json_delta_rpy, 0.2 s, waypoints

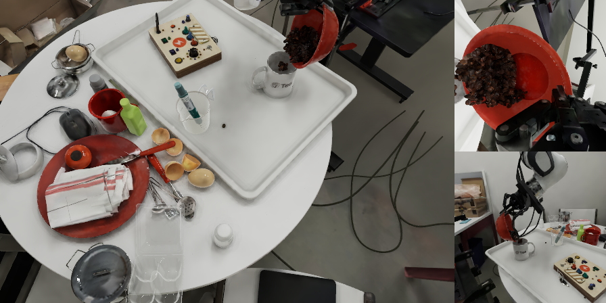R 386 113 256, -64 53 -56, -45 34 83, 4. Camera 920 393 684, -31 -34 -89, -75 66 0

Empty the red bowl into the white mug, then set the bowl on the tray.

{"arm": {"position": {"x": 9.7, "y": -3.7, "z": -6.5}, "rotation": {"roll": 1.7, "pitch": 1.9, "yaw": 0.0}, "grip": 0.00}}
